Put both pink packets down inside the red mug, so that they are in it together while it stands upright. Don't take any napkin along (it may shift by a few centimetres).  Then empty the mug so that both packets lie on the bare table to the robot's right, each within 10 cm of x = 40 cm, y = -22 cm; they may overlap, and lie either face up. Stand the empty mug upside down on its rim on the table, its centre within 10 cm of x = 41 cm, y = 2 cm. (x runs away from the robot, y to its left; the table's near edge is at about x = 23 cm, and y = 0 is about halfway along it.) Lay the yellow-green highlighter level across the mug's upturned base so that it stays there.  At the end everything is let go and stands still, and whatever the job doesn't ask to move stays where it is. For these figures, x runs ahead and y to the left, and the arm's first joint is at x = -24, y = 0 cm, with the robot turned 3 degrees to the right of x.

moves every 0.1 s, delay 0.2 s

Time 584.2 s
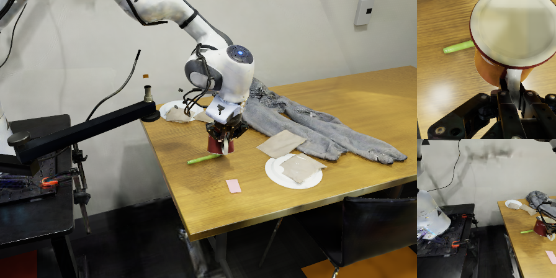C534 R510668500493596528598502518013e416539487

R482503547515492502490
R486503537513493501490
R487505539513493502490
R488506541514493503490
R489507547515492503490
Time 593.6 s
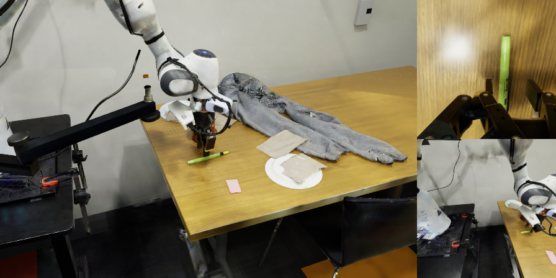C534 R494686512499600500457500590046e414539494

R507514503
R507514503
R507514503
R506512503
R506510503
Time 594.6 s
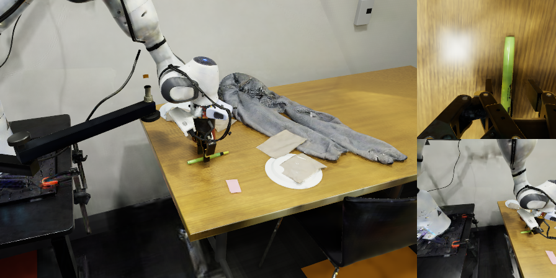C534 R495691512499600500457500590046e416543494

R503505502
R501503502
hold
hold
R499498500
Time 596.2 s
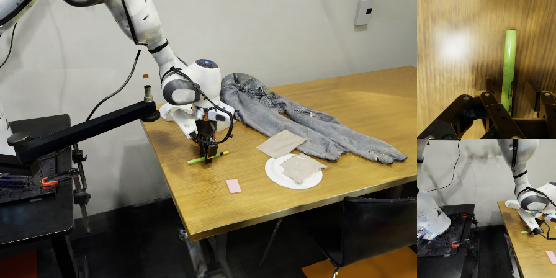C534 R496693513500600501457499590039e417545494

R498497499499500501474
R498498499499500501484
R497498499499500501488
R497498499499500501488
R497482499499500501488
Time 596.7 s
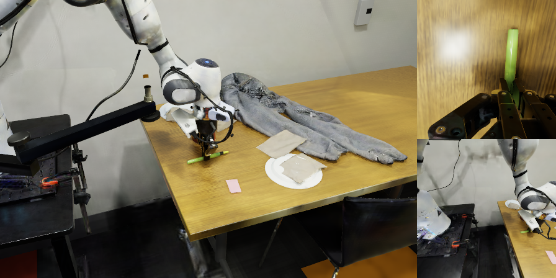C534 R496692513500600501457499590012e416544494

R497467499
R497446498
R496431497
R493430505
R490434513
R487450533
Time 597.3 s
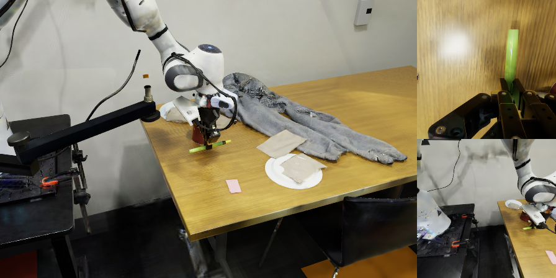C534 R498678514500600502457498590012e413537493

R486464550
R487481559497501500490
R490492561497501500490
R496499552497502500490
R501502544497502500490
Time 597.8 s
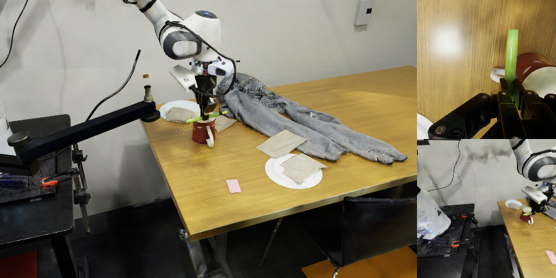C534 R493660533499600503456497590012e404527497

R506504531497502499490
R509507523497502499490
R510509513497502499490
R510509507497502500490
R509509503497502500490
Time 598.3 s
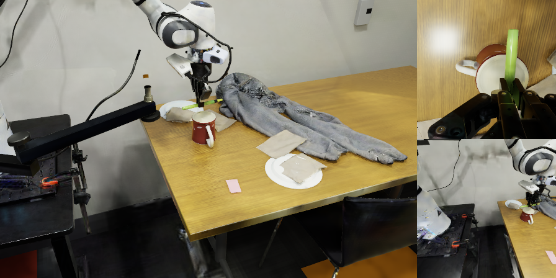C534 R491658546499600503456497590012e402528502

R509508501497502500490
R508508501497502499490
R508508500497502499490
R507507501
R505506501
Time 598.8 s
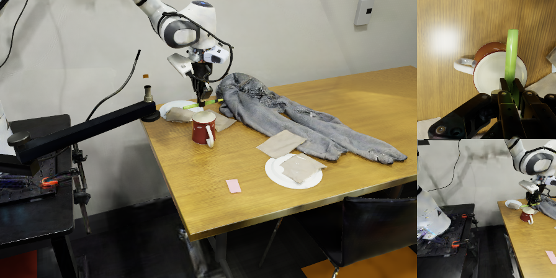C534 R492658547499600502457498590012e402529502

R503503501
hold
hold
R499498500
R499498499
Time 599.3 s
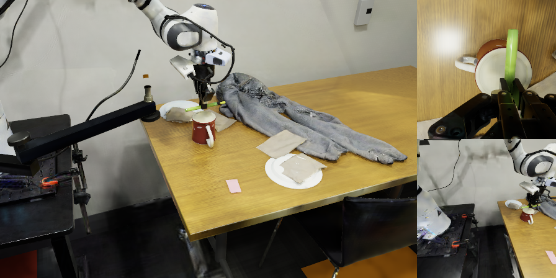C534 R494661547499600500458499591012e404531503

R498498499
R498499499
R498499499
R498499499
R498499499
R498499499
R498505499
R497511498
R497515498
R498517499
R499518500
R501517501
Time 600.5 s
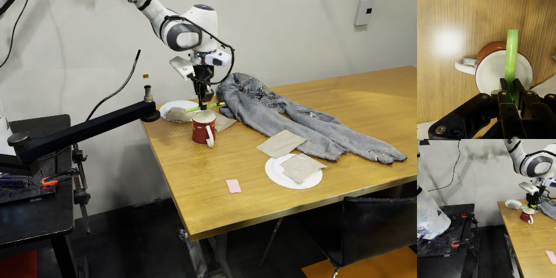C534 R493662547499600500458500591012e404532504

R502516502
R504515503
R504514503502500498490
R505511504502500498490
R505509504502500498490
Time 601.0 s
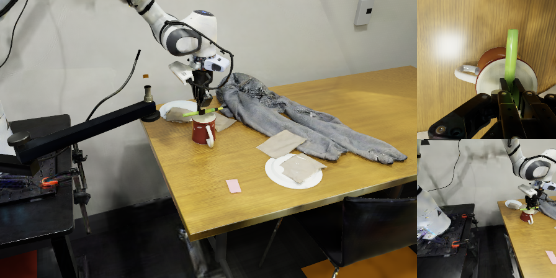C534 R491666546497600498458500591012e405533504

R506507505503500497490
R506506505503500497490
R506506505503500497490
R503506504
R501505503
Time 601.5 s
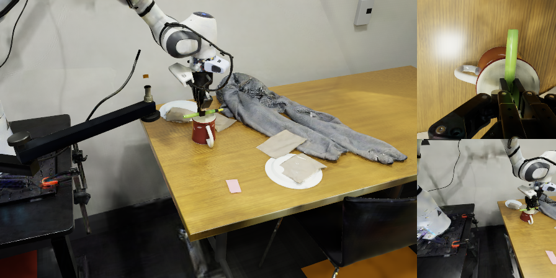C534 R492667546498600499458501591012e405534505

R500502503
R499500502
hold
R499498500
R499498499
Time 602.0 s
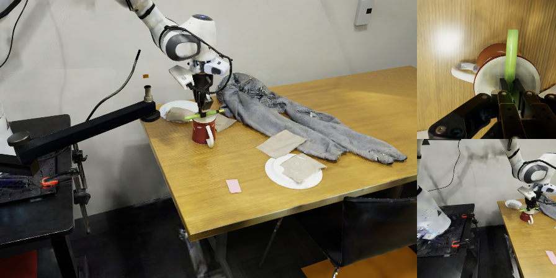C534 R493669547500600500458500591012e406535505

R499498499
R499498500
R499498500
R499498500
R499498500
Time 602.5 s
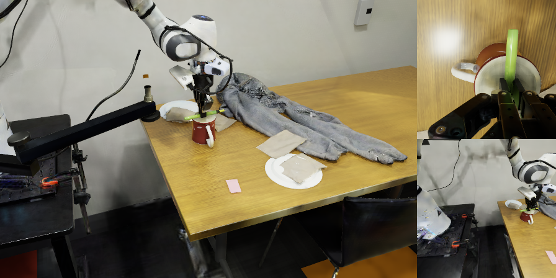C534 R493669547500600501458499591012e406535505

R499498500
R499498499500500501534
R499498499500500501534
R499498499499500501534
R499499499499500501525
R498500499499500501516
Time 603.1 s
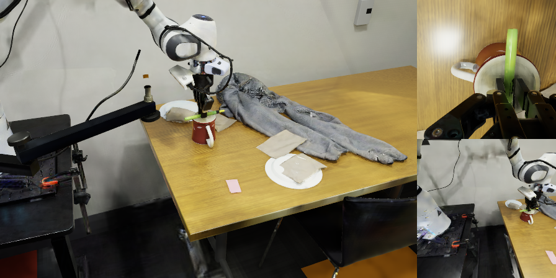C534 R493669547500600501458499591025e406535504

R498500499499500501508
R498500499
hold
hold
hold
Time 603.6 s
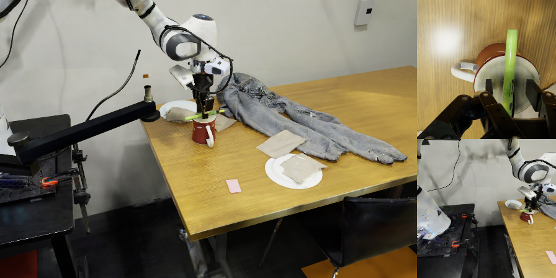C534 R493668547499600501458499591046e406535504

hold
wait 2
R501482500
R501464500
R501447500
R501437498
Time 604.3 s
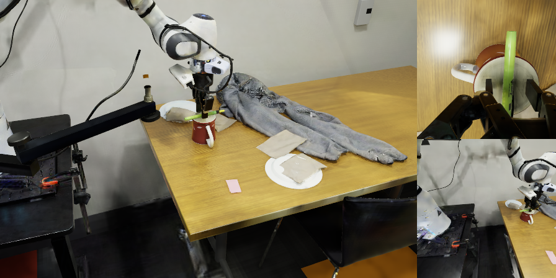C534 R492667547499600501458499591046e405534504

R500434496
R499436494
R498458494
R497479494
R497497494
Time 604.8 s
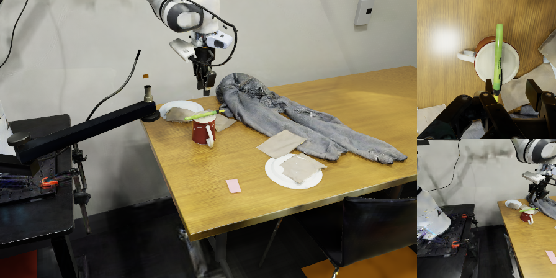C534 R493644548498600502457497590046e399524500

R498506494
R499507495
R501506496
R502504497
R502503499
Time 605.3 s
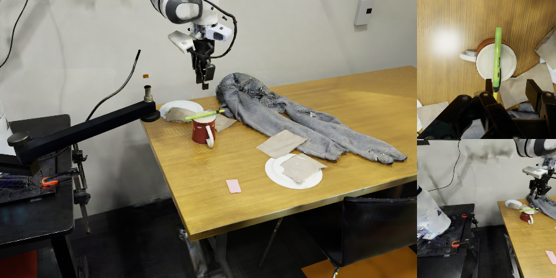C534 R492640547498600501457498590046e397522499

R503502500
R504501501
R504501501
R503501501
R502502501
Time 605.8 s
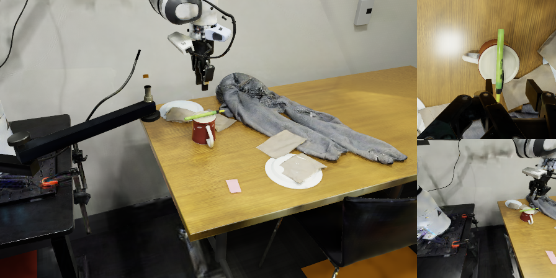C534 R492640546498600500458499591046e397522499

R501502501
hold
hold
hold
hold
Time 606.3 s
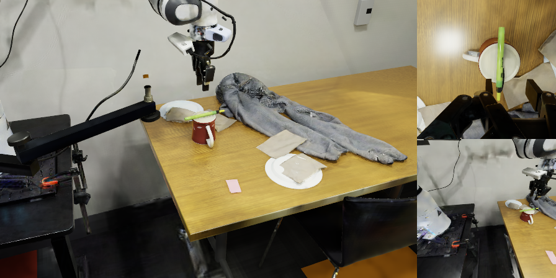C534 R493641546499600500458500591046e397522499

hold
hold
hold
hold
hold
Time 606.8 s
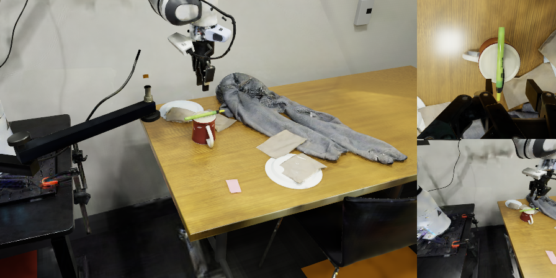C534 R493641546499600500458500591046e397522499

hold
hold
hold
hold
hold
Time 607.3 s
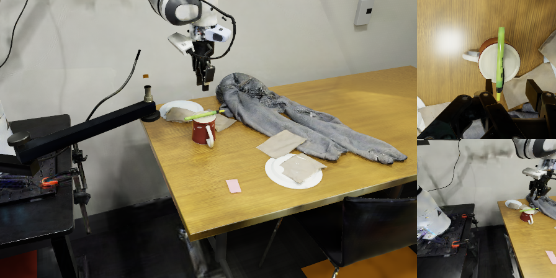C534 R493641546499600500458500591046e397522499

hold
hold
hold
hold
hold
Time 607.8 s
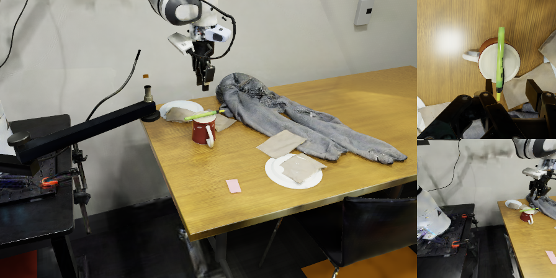C534 R493641546499600500458500591046e397522499

done
